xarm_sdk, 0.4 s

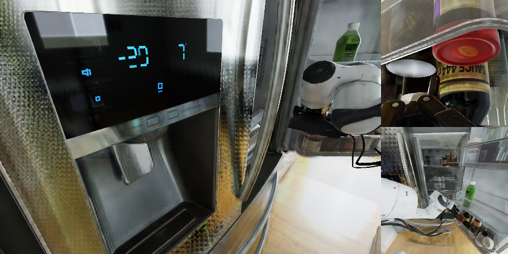R 439 -283 167, 9 -71 -69, 99 13 0, 75. Camera 265 552 498, 66 -62 -43, -69 -72 -3
arm.set_servo_cartesian([438.8, -282.8, 167.2, -179.9, 46.0, 97.6])
arm.set_gripper_position(727)

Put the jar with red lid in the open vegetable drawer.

arm.set_servo_cartesian([430.0, -302.0, 150.0, -179.9, 45.9, 102.4])
arm.set_gripper_position(732)
